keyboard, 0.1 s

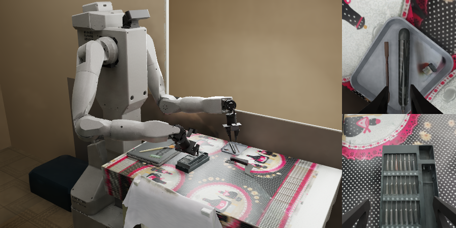R 108 817 1626, 39 77 50, 79 0 -61, 78. L 370 824 1811, 11 98 -19, -99 10 -3, 27. Camera 888, 0 34 94, 100 0 0

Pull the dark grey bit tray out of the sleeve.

R> d1 f4 x1
